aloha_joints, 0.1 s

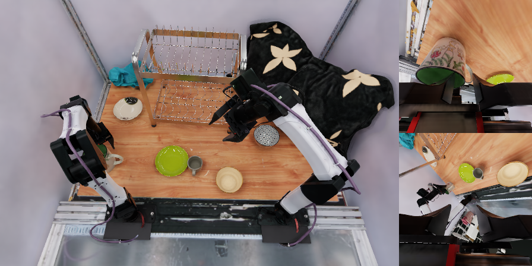R joints 42 88 110 -83 -8 84, 209 -42 315, 26 43 -86, -58 -65 -50, 66. L joints 28 98 76 -68 0 -12, 243 426 95, 0 0 -100, 65 -76 0, 47. Camera -178 7 942, 51 2 -86, 2 -100 -2
[0.496, 1.713, 1.328, -1.181, -0.002, -0.206, 0.53, 0.728, 1.540, 1.928, -1.443, -0.144, 1.465, 0.75]

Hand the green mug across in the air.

[0.496, 1.713, 1.328, -1.181, -0.002, -0.206, 0.49, 0.728, 1.540, 1.928, -1.443, -0.144, 1.465, 0.75]
